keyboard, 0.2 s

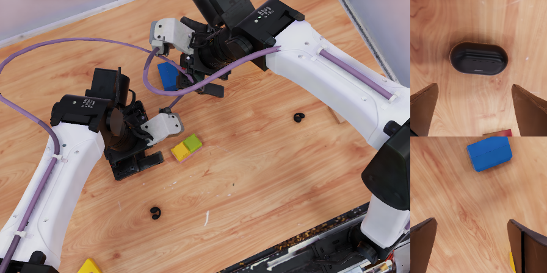R -9 624 309, -56 82 13, 5 -12 99, 80. L -167 702 155, 19 98 5, 38 -3 -92, 81. Camera 755, 0 96 26, 100 0 0

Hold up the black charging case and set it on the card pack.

L> d5 f6 s2 e6
